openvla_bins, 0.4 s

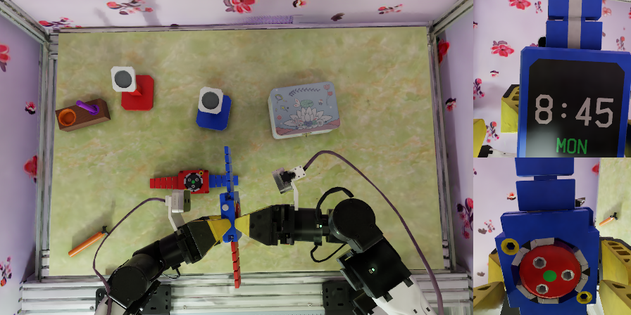R 12 114 538, -98 -2 17, 17 12 98, 66. L -11 118 553, 88 -46 -10, -17 -11 -98, 92. Camera 862, 0 -9 -100

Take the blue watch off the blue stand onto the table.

128 128 129 128 128 128 142 121 134 128 131 129 127 255
